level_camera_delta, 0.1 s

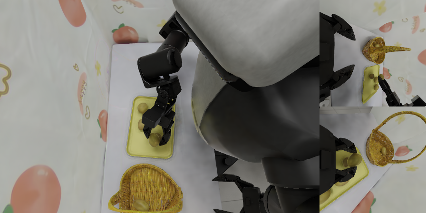R -23 700 89, -23 80 -55, -86 9 50, 53. L 193 692 -111, -81 58 4, 4 -1 100, 92. Camera 808, 0 95 32, 100 0 0

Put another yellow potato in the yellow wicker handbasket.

R493483438493485505480 L500500500
